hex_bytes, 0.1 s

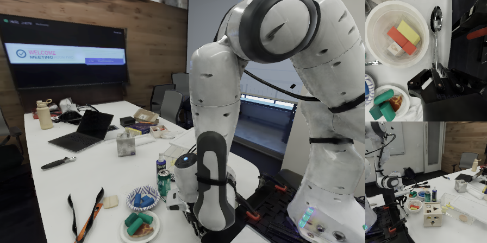R 76 608 484, 17 98 13, 66 -1 -75, 18. Camera 640, 1 33 94, 100 -2 0

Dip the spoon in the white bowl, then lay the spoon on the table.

7F57FC823800800800FF7
